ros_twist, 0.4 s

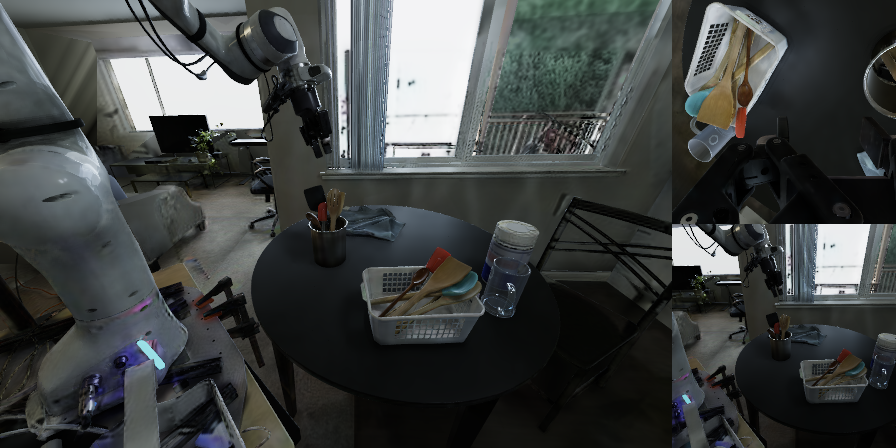R 516 53 438, 7 -37 -93, 19 92 -35, 56. Camera 68 -495 577, 59 66 -46, 74 -68 -3

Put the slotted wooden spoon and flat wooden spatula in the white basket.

twist: {linear: {x: 0.172, y: 0.146, z: -0.137}, angular: {x: -0.27, y: -0.17, z: -0.28}}
gripper: {position: 0.057}
